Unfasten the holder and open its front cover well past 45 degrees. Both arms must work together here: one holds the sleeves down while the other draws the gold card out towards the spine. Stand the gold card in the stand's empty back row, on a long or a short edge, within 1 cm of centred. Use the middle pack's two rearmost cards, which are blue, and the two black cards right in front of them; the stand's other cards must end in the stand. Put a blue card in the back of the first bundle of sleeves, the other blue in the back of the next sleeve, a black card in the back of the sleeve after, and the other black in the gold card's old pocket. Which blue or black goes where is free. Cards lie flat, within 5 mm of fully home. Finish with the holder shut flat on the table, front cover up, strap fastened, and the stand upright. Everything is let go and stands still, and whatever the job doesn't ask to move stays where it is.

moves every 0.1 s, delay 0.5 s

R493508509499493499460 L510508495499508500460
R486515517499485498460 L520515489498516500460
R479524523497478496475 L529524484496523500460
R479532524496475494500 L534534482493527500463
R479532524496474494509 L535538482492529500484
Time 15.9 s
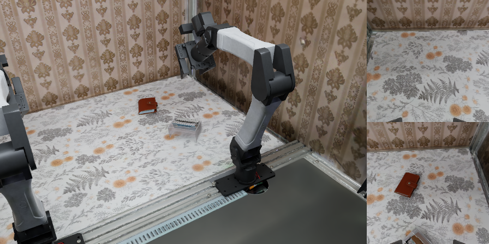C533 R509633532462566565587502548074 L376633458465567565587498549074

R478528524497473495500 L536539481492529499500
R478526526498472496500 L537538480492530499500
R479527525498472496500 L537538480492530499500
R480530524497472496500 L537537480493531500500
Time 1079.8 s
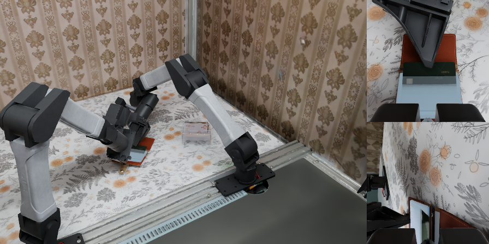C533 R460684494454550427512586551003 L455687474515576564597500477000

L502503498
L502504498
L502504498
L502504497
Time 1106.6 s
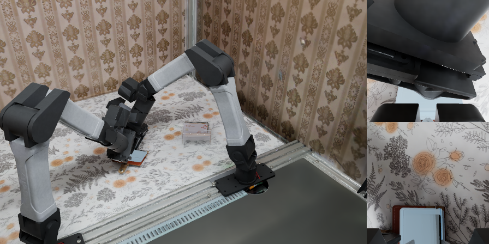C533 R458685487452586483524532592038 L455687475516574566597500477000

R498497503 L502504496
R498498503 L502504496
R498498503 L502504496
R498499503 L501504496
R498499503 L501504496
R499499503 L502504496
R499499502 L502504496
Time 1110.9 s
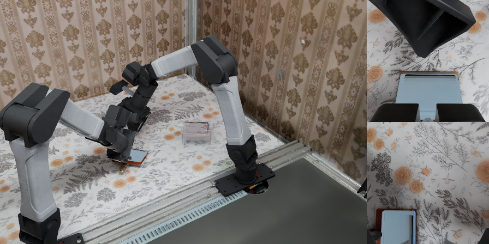C533 R459676502450586492523522595050 L455687475516574566597500477000

R507520507498500496500 L502504496
R506518505498500496500 L502504496
R505516503497500496500 L502504496
R505516503497500497500 L502504496
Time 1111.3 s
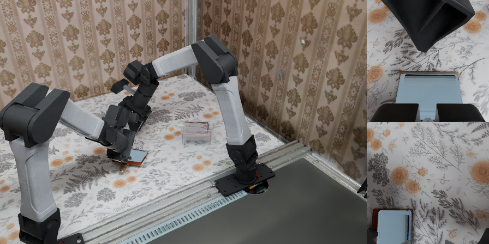C533 R460676504450586493523521595050 L455687475516574566597500477000

R505517502497501496500 L501504496
R506517501497501496500 L502504496
R505514500497500497500 L502504496
R504508500 L501504496
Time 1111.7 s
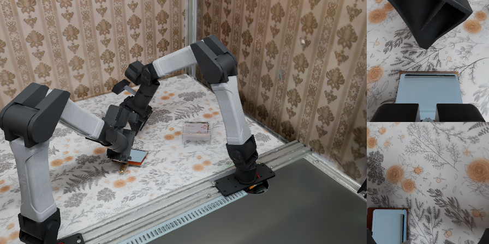C533 R460677506450586493523521595050 L455687475516574566597500477000

R502503499 L502504496
R501502498 L502504496
R501502497 L502504496
R501502497 L502504496
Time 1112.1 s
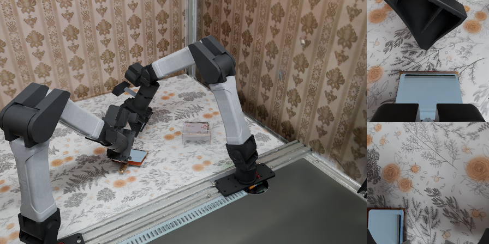C533 R461680506452587492523521595050 L455687475516574566597500477000

R501502497 L502504496
R501502497 L502504496
R501502497 L501504496
R501502498 L502504496
R501502498 L502504496
R501502498 L502504496
R501502499 L502504496
R501501499 L502504496
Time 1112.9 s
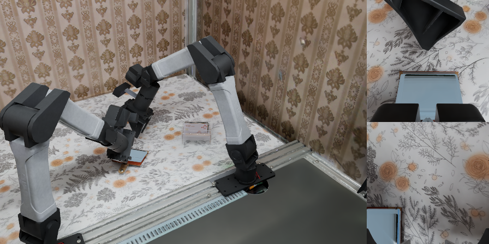C533 R461681507452587492523522595050 L455687475516574566597500477000

R501504498 L501504496
R501507498 L502504496
R500509498 L502504496
R499509498 L501504496
R499506498 L502504496
R499504498 L502504496
R498503498 L501504496
R497503498 L502504496
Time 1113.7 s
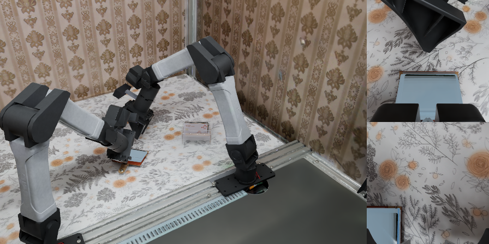C533 R462682506452588491523522595050 L455687475516574566597500477000

R498504497 L502504496
R498504497 L502504496
R498503498 L502504496
R498501498 L501504496
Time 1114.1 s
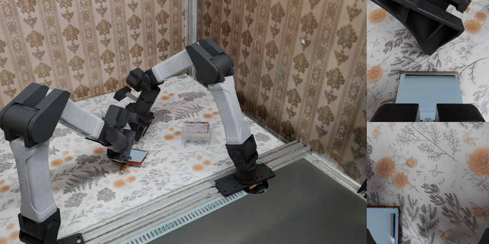C533 R462684506453588491523522595050 L455687475516574566597500477000

R498500499 L502504496
R498500499 L502504496
R498500499 L502504496
L502504496
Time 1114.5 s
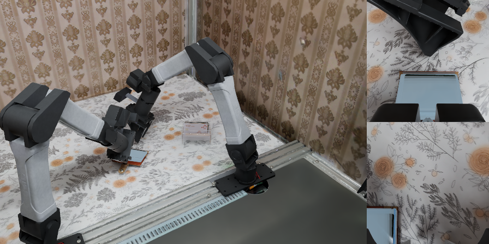C533 R462685506453588491523522595050 L455687475516574566597500477000

L502504496
L501504496
L501504496
L502504496
L502504496
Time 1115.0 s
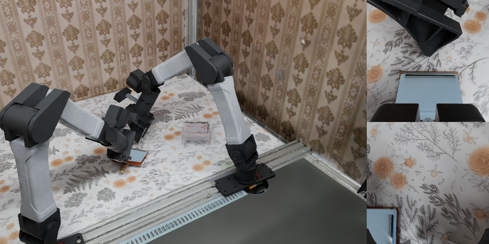C533 R462686506452587491523522595050 L455687475516574566597500477000

L501504496
L502504496
L502504496
L502504496
L501504496
R500500499 L501504496
R500499498 L502504496
R499499497 L502504496
R499498495 L502504496
R499498494 L502504496
R499498492 L501504496
R498498491 L502504496
R498498489 L502504496
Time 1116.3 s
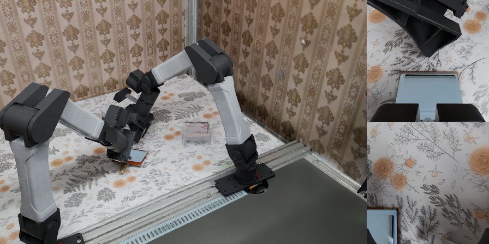C533 R462686506452587491524522594050 L455687475516574566597500477000

R498498488 L502504496
R497498486 L501504496
R497497486 L502504496
R498497487497499501500 L502504496
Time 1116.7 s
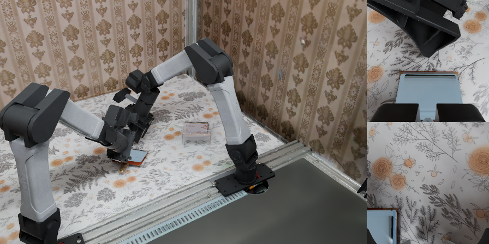C533 R462686506453588493525521595050 L455687475516574566597500477000

R498497487497498501500 L501504496
R498497487496498502500 L502504496
R498497487496498502500 L501504496
R498497487496498502500 L502504496
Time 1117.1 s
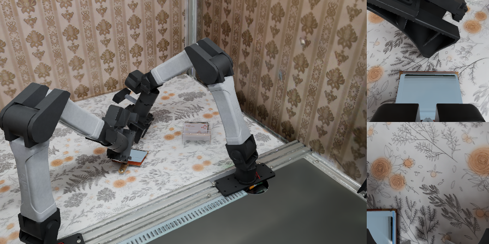C533 R462686506453588495526519595050 L455687475516574566597500477000

R498497487496498501500 L502504496
R498497490497499501500 L501504496
R498497490497499501500 L501504496
R498497490497499501500 L502504496
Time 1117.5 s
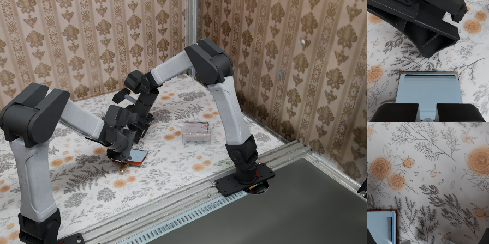C533 R462686506454589496526518595050 L455687475516574566597500477000

R498497491497499501500 L502504496
R498498491497499501500 L501504496
R498498491497499501500 L502504496
R498498491497499501500 L502504496
R498497491497499501500 L502504496
R498497491497499501500 L501504496
R498497491497499501500 L501504496
R498498491497499501500 L501504496
R499497493497499501500 L502504496
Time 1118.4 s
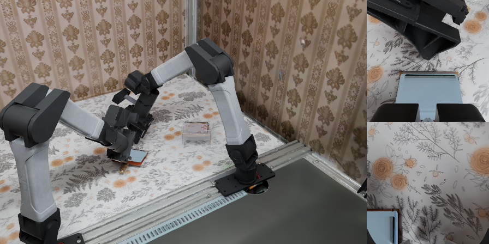C533 R461686505453588495526519595051 L455687475516574566597500477000

R499496495497499501500 L502504496
R499496497497499501500 L502504496
R499495499497499501500 L501504496
R498495498497499501500 L502504496
R498495497497499502500 L502504496
R497495496497499502500 L501504496
R497495494497499502500 L501504496
R497495493497499501500 L502504496
R497495492497499501500 L502504496
R497495492497499501500 L502504496
R497495492497499502500 L502504496
R497495492497499502500 L502504496
R497495492497499501500 L501504496
R497495492497499501500 L502504496
R497495493497499502500 L502504496
R497495493497499502500 L501504496
R497495493497499501500 L502504496
R497495493497499502500 L502504496
R497495493497499502500 L501504496
R497495493497499502500 L502504496
R497495493497499502500 L502504496
R497495493497499501500 L501504496
R497494493497499501500 L502504496
R496493493497499502500 L502504496
R496492493497499502500 L502504496
R496492493497499502500 L501504496
R496491493497499502500 L501504496
R496490494497499502500 L501504496
R496490494497499502500 L501504496
R495490494497499502500 L501504496
R495490495498499502500 L501504496
R494490495498499502500 L501504496
R494491495498499503500 L501504496
R493491496498499503500 L501504496
R493491496498499503500 L501504496
R493491496498499503500 L501504496
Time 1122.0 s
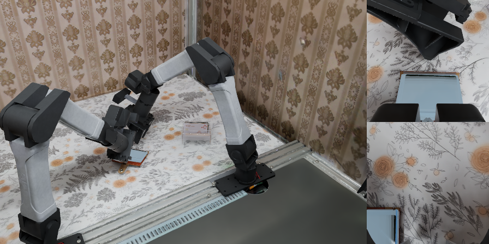C533 R462685504454589495526519595051 L455687475516573566597500477000

R493491496498499503500 L501504496
R493491496498499503500 L501504496
R493491496498499503500 L501504496
R493491496498499503500 L501504496
R493491496498499503500 L501504496
R493491496498499503500 L501504496
R493491496498499503500 L501504496
R493490496498499503500 L501504496
R493488496498499503500 L501504496
R493487496498499503500 L501504496
R493485496498499503500 L501504496
R493485496498499503500 L501504496
R493486496498499503500 L501504496
R492486496498499503500 L501504496
R492486496498499503500 L501504496
